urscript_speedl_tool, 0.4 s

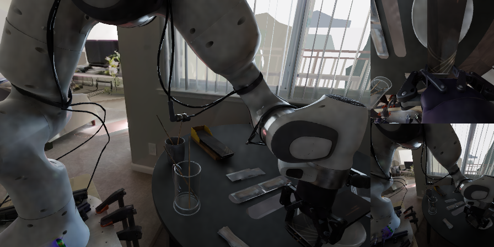R 296 457 384, -1 100 1, 45 1 -89, 78. Camera 562, 0 39 92, 100 -1 0

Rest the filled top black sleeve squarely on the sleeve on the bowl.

speedl(in_tool([0.000, -0.001, 0.000, 0.00, 0.00, 0.00]), a=5)
rq_move(134)
